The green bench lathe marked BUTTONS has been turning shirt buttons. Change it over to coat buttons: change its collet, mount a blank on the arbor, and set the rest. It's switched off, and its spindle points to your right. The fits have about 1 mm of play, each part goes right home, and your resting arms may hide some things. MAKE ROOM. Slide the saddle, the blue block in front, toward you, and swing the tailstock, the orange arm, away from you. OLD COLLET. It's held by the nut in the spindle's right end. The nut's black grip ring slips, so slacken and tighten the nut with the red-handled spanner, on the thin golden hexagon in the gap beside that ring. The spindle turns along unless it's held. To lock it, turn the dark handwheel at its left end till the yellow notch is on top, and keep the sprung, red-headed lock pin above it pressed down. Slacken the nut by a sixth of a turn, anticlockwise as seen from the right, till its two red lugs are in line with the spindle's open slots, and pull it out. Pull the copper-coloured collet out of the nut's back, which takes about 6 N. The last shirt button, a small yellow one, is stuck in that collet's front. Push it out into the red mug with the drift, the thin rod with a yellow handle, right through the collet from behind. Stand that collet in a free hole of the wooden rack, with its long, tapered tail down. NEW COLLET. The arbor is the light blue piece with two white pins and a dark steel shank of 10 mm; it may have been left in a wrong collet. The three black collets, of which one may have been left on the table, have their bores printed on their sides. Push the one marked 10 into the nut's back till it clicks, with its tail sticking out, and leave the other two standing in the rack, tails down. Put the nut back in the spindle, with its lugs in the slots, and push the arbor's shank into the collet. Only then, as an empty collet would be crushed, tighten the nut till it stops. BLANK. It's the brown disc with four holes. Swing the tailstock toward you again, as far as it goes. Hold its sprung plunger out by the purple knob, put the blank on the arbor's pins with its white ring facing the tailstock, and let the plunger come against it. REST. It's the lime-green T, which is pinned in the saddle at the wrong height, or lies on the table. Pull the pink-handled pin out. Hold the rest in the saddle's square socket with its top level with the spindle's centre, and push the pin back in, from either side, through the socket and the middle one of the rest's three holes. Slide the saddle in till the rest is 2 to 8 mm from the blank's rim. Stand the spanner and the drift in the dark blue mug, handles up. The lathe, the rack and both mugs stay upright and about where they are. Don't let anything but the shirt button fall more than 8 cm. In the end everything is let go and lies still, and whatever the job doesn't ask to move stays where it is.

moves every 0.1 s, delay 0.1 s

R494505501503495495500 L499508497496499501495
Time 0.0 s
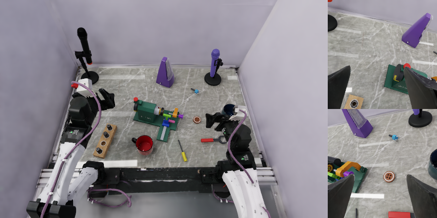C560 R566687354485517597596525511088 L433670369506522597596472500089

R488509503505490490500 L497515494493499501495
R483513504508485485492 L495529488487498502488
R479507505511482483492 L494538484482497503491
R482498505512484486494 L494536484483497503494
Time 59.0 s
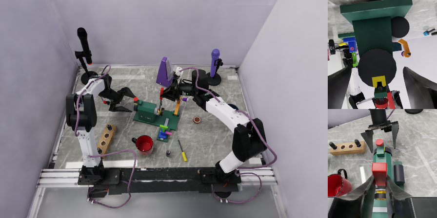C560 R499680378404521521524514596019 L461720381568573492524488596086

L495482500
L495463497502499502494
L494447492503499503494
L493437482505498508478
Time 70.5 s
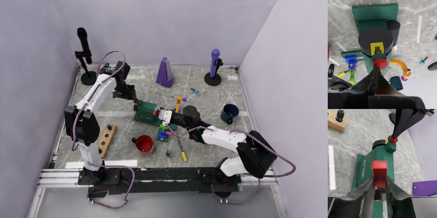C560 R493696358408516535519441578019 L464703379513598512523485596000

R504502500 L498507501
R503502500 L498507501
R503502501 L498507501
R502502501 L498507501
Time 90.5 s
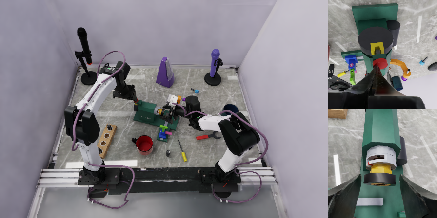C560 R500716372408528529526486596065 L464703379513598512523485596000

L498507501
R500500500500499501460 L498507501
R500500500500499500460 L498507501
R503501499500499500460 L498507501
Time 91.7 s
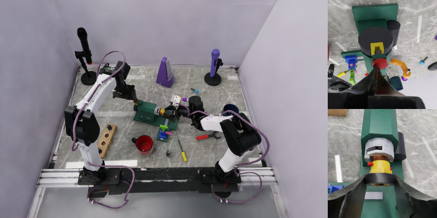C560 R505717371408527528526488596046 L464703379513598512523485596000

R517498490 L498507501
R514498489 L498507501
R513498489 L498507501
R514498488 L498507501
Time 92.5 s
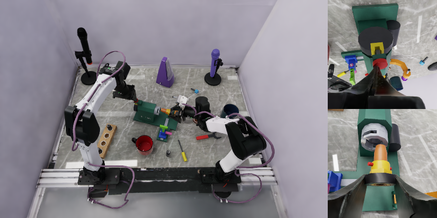C560 R512716371409527531528487595046 L464703379513598512523485596000

R505501487500497500490 L498507501
R504500487500497500490 L498507501
R504499488501497500490 L498507501
R504499488501497500490 L498507501
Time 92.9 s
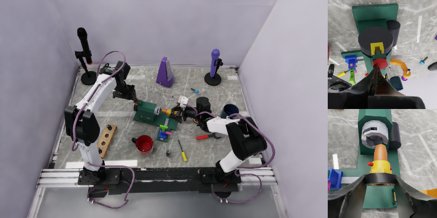C560 R513716370409527530528487595046 L464703379513598512523485596000

R504499490 L498507501
R502499494 L498507501
R501501498 L498507501
R501503499 L498507501
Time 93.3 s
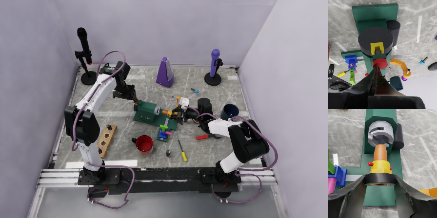C560 R514715368408526529525486596046 L464703379513598512523485596000

R501502499 L498507501
R501502500 L498507501
L498507501
L498508501
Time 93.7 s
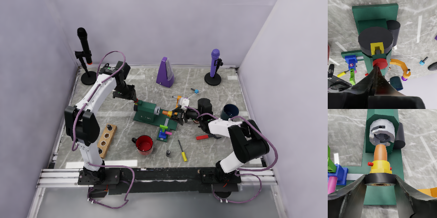C560 R514716368408527528525486596046 L464703379513598512523485596000

L498507501
R501492494497502502490 L499504502499500501500
R501484488495503504490 L500501503500500500500
R500471481492504508490 L501499504
R498461478489505511490 L501497504501500499500
R497460478487506512490 L502495505
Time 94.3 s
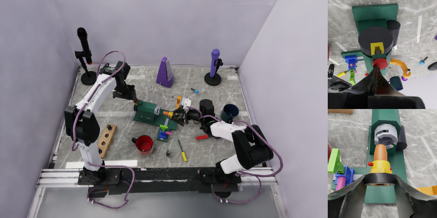C560 R515711364407524529527489596046 L464703379513598512523485596000

R489461481484506513490 L502495505
R483464485482506513490 L502495505
R481470491482506511490 L502495505
R477468502483506511490 L502495505
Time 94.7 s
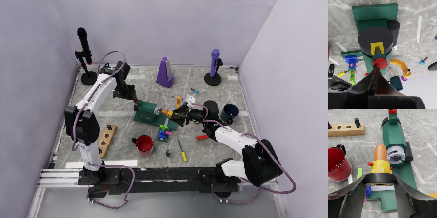C560 R512698357406515529530502595046 L464703379513598512523485596000

R472461511485507512490 L502495504
R467453518488507514490 L501495503
R474464518491506511490 L501496502
R473467519491506511490 L501497501
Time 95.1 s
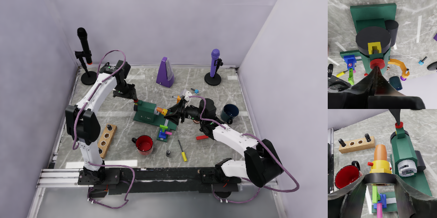C560 R504690357405511529531519593046 L464703380513598513523484596000

R471465521491507512490
R464456523492506514490
R470460520495506512490
R482469517498506510490
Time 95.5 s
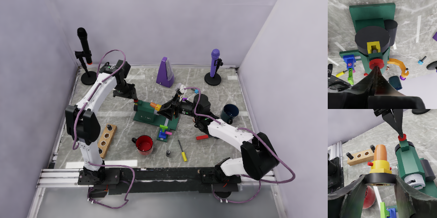C560 R497684360405508530531531590046 L464703380513598513523484596000

R491479513500505507490
R494483511501504505490
R494484510502504505490
R494484510502504504490
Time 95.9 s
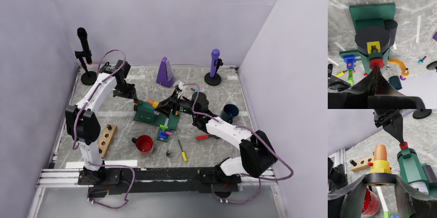C560 R495682361405506531531535588046 L464703380513598513523484596000

R494484511503504504490
R494485509503503504490
R496489506503502503490
R498494502
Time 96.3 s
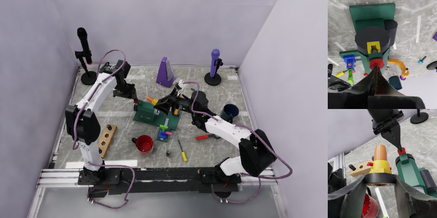C560 R493679363406503534533534588046 L464703380513598513523484596000

R499498501
hold
hold
hold
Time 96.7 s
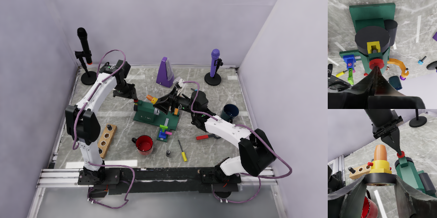C560 R493678364406501535533534588046 L464703380513598513523484596000

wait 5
L500493500
L500486500
L502472498502500500514
L503464494502501502506
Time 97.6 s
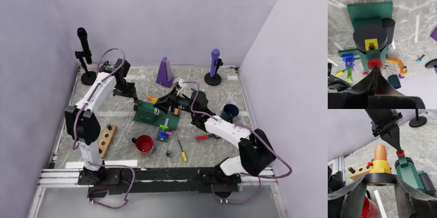C560 R493678364406501535533534588046 L465700381513598515523482596000

L503473492500501502505
L509474485502503505507
L512478479504504507513
L516472477507505509510
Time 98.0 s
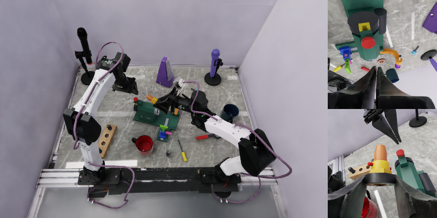C560 R493678364406501535533534588046 L467690381514597520526477594010

L519464476512506509515
L517457476516505510514
L511461478516503509510
L510465479516503509512
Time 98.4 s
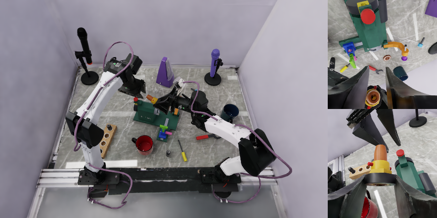C560 R493678364406501535533534588046 L476683374508596527537471588029

L507471482515502509512
L507475485514502509508
L504479489512501507500
L501482491512500506500
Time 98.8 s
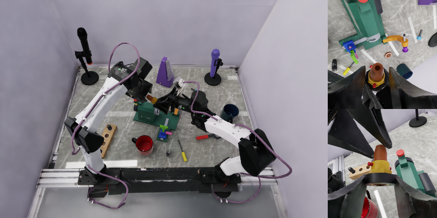C560 R493678364406501535533534588046 L482676368504592538545464582041

L499484492511500505500
L499485492511500504500
L501487492510500504500
L500491494509500504500
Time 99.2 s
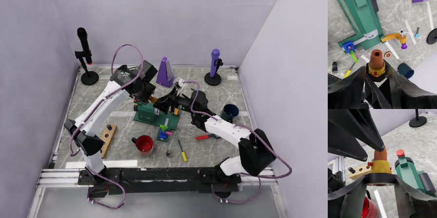C560 R493678364406501535533534588046 L485673366502589545549460577041

L500493496508499504500
L500494497508499503500
L500493497508499503500
L498494499507499502500
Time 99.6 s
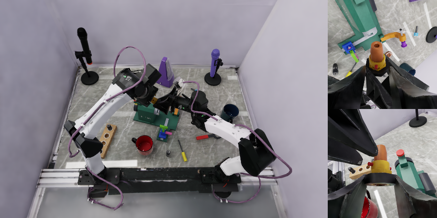C560 R493678364406501535533534588046 L487672364500587549552458575041

L497494500506499501500
L495495502505498501500
L495495502504498501500
L495495501504498500500
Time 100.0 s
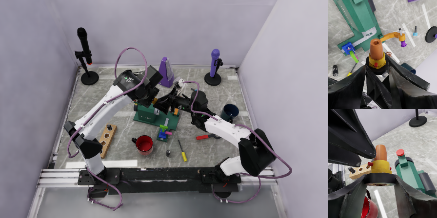C560 R493678364406501535533534588046 L487672363499586551552457573041

L495495501504498500500
L496495501503499500500
L498495500
L500498501
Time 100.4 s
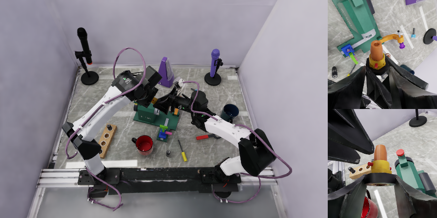C560 R493678364406501535533534588046 L486671363498585553552455573041

hold
hold
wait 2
L499506503501501499500
L498511505503502499500
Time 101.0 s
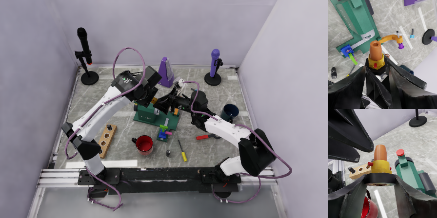C560 R493678364406501535533534588046 L486671364498584554551454573041

L498516508503502499500
L499513510503503498500
L500509513504502498500
L499506511502502498500
